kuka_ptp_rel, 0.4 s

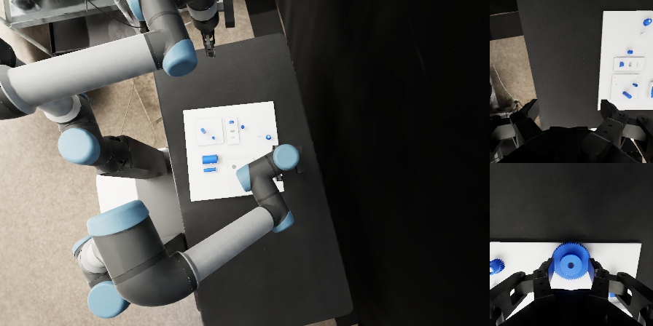R joints -167 -51 86 -125 -90 21, 641 40 41, 0 0 -100, -14 -99 0, 48. L joints -172 -84 92 -98 -90 16, 510 454 301, 0 0 -100, -15 -99 0, 85. Camera 500 -19 1081, 2 9 -100, 97 -25 0

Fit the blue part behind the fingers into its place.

R: GRIP(43.7)
L: GRIP(85.0)
